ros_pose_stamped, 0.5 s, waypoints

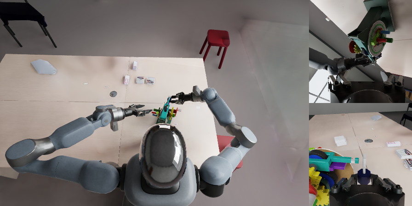R 589 -82 135, 15 86 -49, 98 -18 -1, 30. L 429 68 290, 46 -78 -42, 64 62 -46, 80. Camera -116 27 1247, 52 0 -85, 2 -100 1
right_pose: {position: {x: 0.5888, y: -0.0816, z: 0.1354}, orientation: {x: -0.666, y: -0.550, z: -0.384, w: 0.326}}
right_gripper: {position: 0.0299}
left_pose: {position: {x: 0.4290, y: 0.0679, z: 0.2902}, orientation: {x: 0.215, y: 0.815, z: -0.380, w: 0.382}}
left_gripper: {position: 0.0796}

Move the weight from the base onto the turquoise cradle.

right_pose: {position: {x: 0.5780, y: -0.0774, z: 0.1366}, orientation: {x: -0.667, y: -0.545, z: -0.387, w: 0.328}}
right_gripper: {position: 0.0000}
left_pose: {position: {x: 0.4291, y: 0.0681, z: 0.2899}, orientation: {x: 0.214, y: 0.815, z: -0.380, w: 0.382}}
left_gripper: {position: 0.0797}
